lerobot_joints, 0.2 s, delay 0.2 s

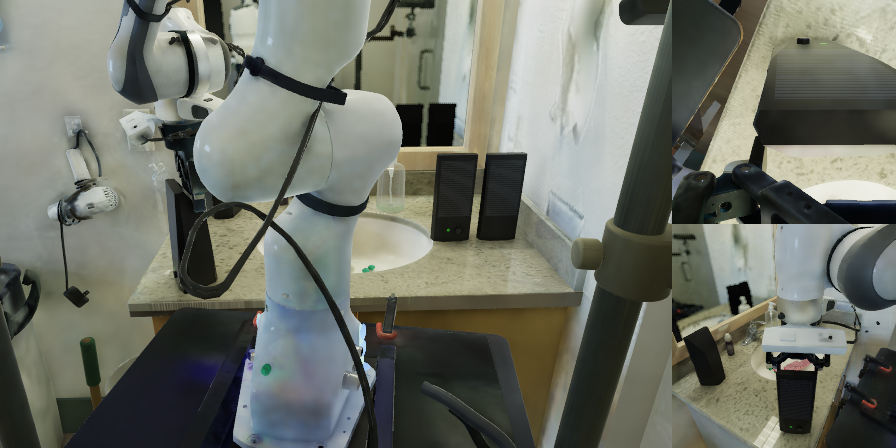R joints 44 -9 1 -154 -2 144 99, 295 285 168, 1 -1 -100, 81 58 0, 87. Camera -564 -122 526, 90 14 -40, 15 -99 0
{"j1.pos": 43.7, "j2.pos": -9.1, "j3.pos": 0.7, "j4.pos": -153.5, "j5.pos": -2.4, "j6.pos": 144.2, "j7.pos": 99.3, "grip.pos": 100}

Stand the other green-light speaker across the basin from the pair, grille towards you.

{"j1.pos": 43.7, "j2.pos": -9.0, "j3.pos": 0.6, "j4.pos": -153.1, "j5.pos": -2.3, "j6.pos": 143.9, "j7.pos": 99.1, "grip.pos": 100}
